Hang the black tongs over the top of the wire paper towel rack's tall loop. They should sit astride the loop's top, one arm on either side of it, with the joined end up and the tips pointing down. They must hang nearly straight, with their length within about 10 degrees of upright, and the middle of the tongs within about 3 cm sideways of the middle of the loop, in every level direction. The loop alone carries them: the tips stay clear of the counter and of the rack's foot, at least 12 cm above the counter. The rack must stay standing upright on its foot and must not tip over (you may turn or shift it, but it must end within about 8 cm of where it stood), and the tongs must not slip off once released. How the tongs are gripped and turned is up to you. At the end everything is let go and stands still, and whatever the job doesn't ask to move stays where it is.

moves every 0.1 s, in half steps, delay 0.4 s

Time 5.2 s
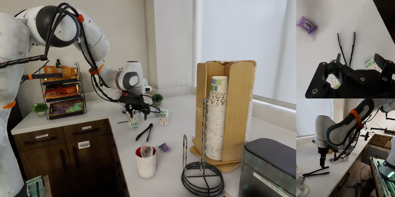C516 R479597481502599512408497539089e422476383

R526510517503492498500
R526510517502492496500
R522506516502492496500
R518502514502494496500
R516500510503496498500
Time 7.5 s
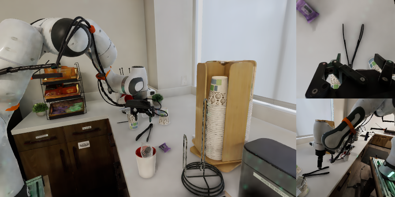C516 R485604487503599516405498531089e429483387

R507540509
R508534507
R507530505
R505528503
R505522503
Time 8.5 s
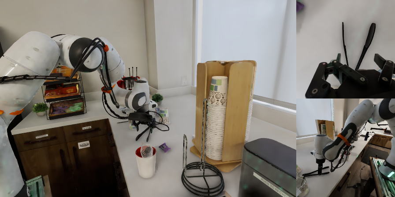C516 R486623490501599517405496530089e435494394

R504508499
R506504501
R506502501
R503500500
hold
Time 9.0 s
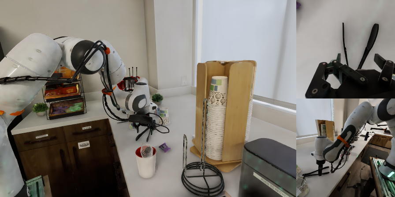C516 R486626490501598517405496530089e436496394

hold
hold
hold
hold
hold
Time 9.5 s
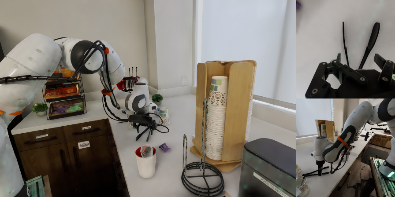C516 R486626490503599516405498532089e435496396

hold
hold
R497498500500498500460
R497498500500498500460
R497498500500498500460
R497498500500498500460
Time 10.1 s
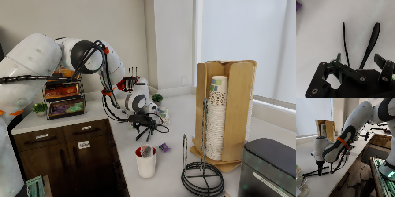C516 R487626490503599516405498532089e435496396

R497498500500498500460
R497500500500498500460
R497500500500500500460
R497500500500500500464
R496500498498500501475
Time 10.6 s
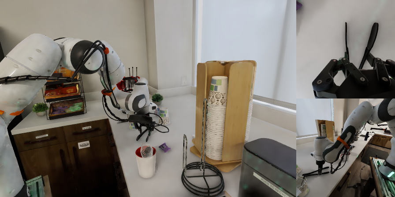C516 R487626490503599516405498532050e435496396

R496502498498500501481
R496502498498500501481
R496502498498500501481
hold
hold
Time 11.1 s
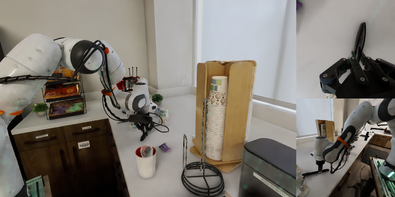C516 R487626490504599516405498532019e434496396

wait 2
R493480485498506501490
R489458473498514501490
R476448447500528500490
R468442423499540498490
R473450427499536498490
R471466421502540496490
R471478424502542496490
R474488431503540495490
R477496442505534496490
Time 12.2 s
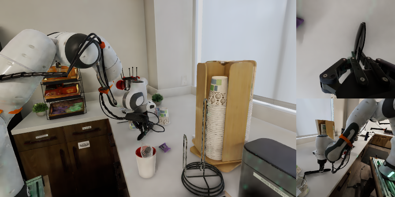C516 R484622485504599514409498542019e432491394

R481500454505528496490
R488502461505524496490
R492502471505522496490
R496500478505518496490
R498496484505514496490
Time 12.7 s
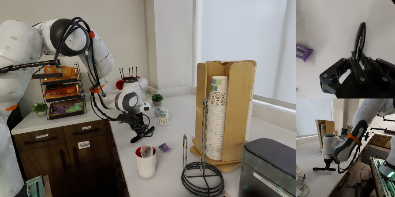C516 R478621473508599511420500560019e425483390

R500498490505510496490
R503500495505508496490
R505502496505508496490
R506504498505506496490
R504502499505506496490
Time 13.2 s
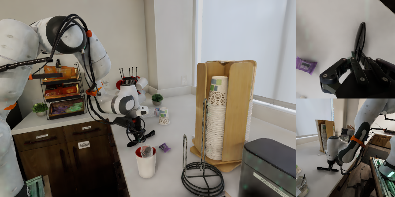C516 R476624467509599509427501568019e423482390

R506500501505504496490
R507500502505504496490
R507498502505502496490
R507498502506502498490
R507498502
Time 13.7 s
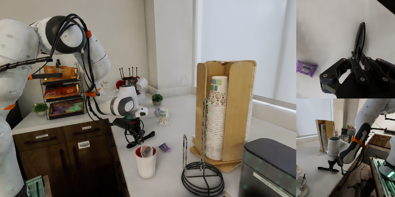C516 R475625467510599509428501570019e423482391

R507498502
R506498501
R504498502
hold
hold
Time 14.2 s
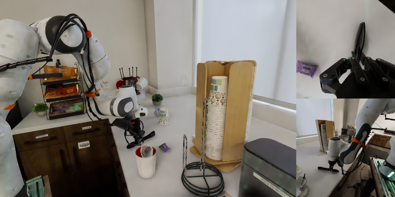C516 R476626466511599510429500570019e423482391

hold
hold
R498498501500498500540
R498498501500498500540
R498498501500500500540
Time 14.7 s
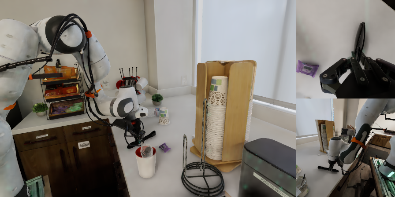C516 R476625467511599512430500571019e423482391

R498498501500500500540
R498498501500500500537
R500498500498500501528
R500498500498500501519
R500498500498500501509
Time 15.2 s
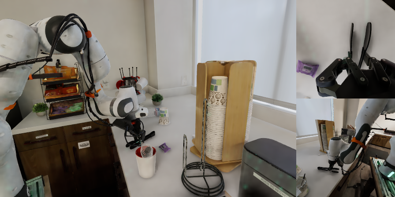C516 R476625467511599512430500571042e423482391

hold
hold
hold
hold
hold
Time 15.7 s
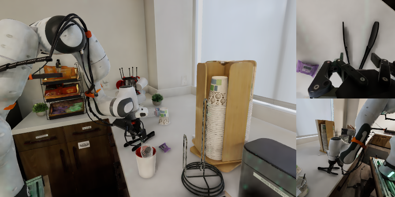C516 R476625467511599512429500571075e423482391

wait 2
R513496513497500502500
R524490527494500505500
R543488548492500509500
R559490566489500511500
R553502558492500509500
R561514564493500511496
R563524565491500512500
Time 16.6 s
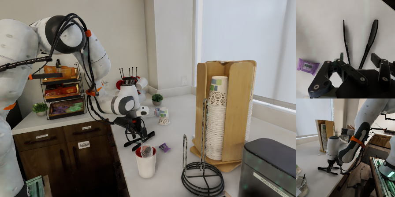C516 R478623468510599509429500571075e423482391

R556528558493500511500
R557530557493502511491
R554534552493502508491
R550534547493502508493
R546534543495502507500
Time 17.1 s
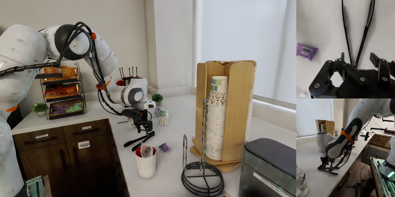C516 R484619476504600503429501570071e426487394

R541532539495502507500
R535534531497502505491
R533534525497502505491
R530536522497502505493
R529536521497502505500
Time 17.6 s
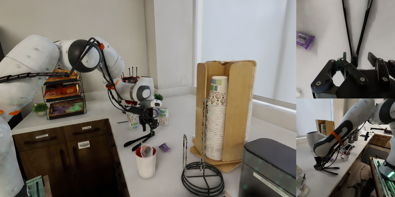C516 R492620484498600497429501570062e431498400

R529536521497502505500
R525534516
R523530513
R519526508
R517524505
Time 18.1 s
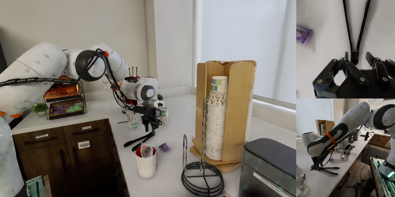C516 R494622488495600494429501570053e434505403

R514522502
R513520500
R513520500
R510514500
R506508501
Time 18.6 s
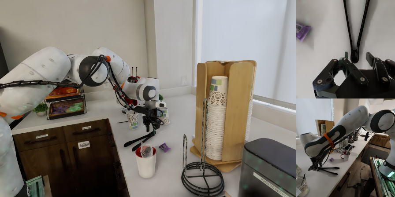C516 R496624489493600493429500570053e435510405

hold
hold
R501496502
hold
hold
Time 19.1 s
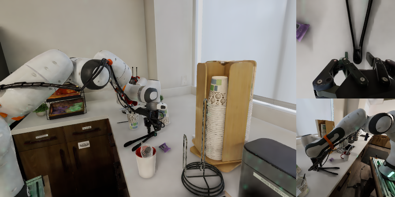C516 R497627489493599493430500571053e436513405

hold
hold
hold
hold
hold
R499500498500500500460
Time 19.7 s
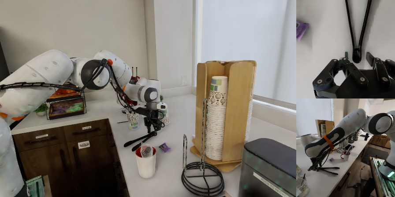C516 R497626490493600494430500571053e436513405

R499500498500500500460
R499500498500500500460
R499500498500500500460
R499500498500500500470
R499500498500500500476
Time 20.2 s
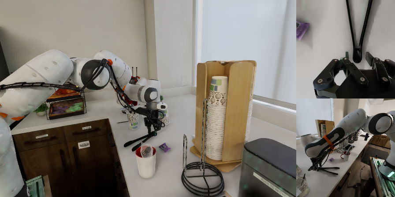C516 R498626490493600493429500571045e436513405

R499500498500500500476
R499500498500500500476
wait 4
R498472497
R496444495
R497400487
R497364477
R498342461
R498336448498498501490
